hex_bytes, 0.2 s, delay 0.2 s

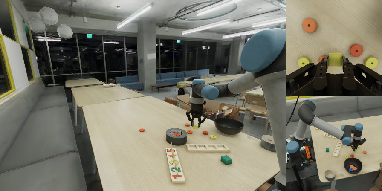R 339 420 861, -1 100 -1, 87 0 -49, 29. Camera 477, -1 24 97, 100 3 0

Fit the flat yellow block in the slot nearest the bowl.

5B69828467F180E66AFFE
